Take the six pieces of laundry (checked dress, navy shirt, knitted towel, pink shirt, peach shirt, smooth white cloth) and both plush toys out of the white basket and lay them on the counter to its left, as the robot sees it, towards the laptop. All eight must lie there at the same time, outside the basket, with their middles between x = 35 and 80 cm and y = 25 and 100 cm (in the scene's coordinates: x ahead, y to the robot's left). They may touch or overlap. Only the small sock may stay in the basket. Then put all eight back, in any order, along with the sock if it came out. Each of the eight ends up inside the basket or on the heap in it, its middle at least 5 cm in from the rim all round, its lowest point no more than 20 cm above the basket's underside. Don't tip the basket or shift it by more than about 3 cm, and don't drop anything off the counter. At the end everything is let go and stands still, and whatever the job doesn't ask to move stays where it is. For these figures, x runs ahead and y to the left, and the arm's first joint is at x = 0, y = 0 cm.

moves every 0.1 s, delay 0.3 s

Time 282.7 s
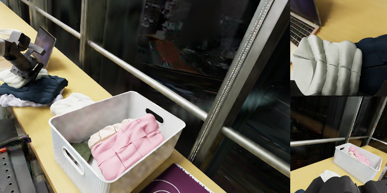C529 R382623453499570571595523479050

R500472493
R500459489501500500490
R500447486
R500435484502500500490
R500432485
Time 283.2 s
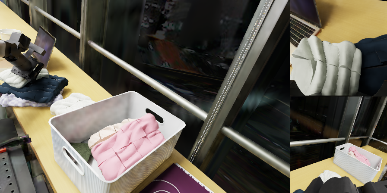C529 R382623454499569572595523479049

R500437482
R500454482
R500471481496500500490
R500480481495500500490
R500481482495500500490
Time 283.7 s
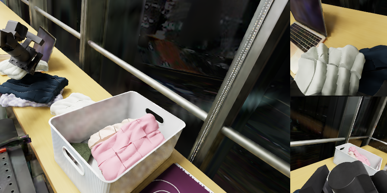C529 R382608454499564577595524480049

R500480482496500500490
R500480483496500500490
R500480485497500500490
R501480490
R501486493
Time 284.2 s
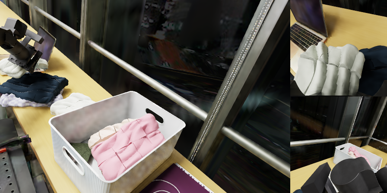C529 R382608452499567575595524480049

R501495495
R501505497
R500511497497500500490
R500511498
R500509500
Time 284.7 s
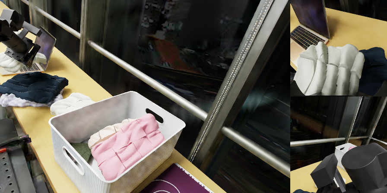C529 R382600450499566575595524480049

R501508501
R501506501
R500506501
R500506501
R500506501
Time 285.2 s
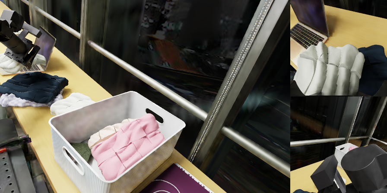C529 R382601449499567574595524480049

R510497493499500498490
R520488485498501497490
R532472474498502494490
R546446467501503492490
R541436477505503493490
R544424478508503491490
R544428474506503490490
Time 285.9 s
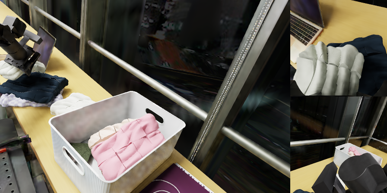C529 R386607441501575567595520477049

R547439462501503490490
R553445455498504490490
R553455456497505491490
R549463459497505491490
R542469463497504492490
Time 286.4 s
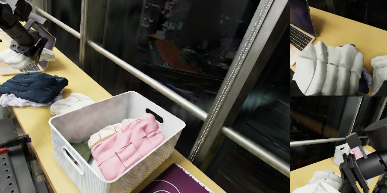C529 R402584433509570571596514474049

R528476471498503493490
R529478472498503493490
R534477470499505493490
R542474467500506492490
R538474472501506493490
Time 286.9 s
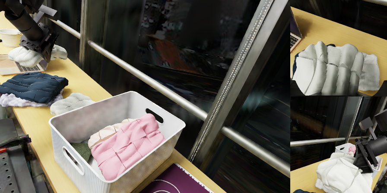C529 R416578422516572568595508469049

R539474472501506492490
R538477473501506492490
R540480470501507492490
R535481474501506493490
R538479475502507492490
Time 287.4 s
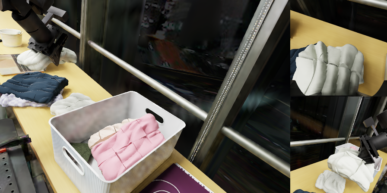C529 R429576414522573565593505463049

R540478476503507491490
R543478473503508491490
R538476479504507491490
R541474480504507490490
R542474480504507489490
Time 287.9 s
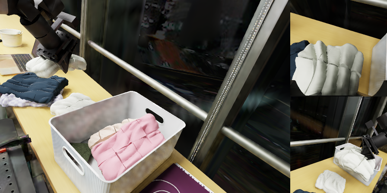C529 R441578404528575560590502456049

R546474477504507489490
R540474481505506489490
R542474480504507489490
R543474480504507489490
R547474479504507488490
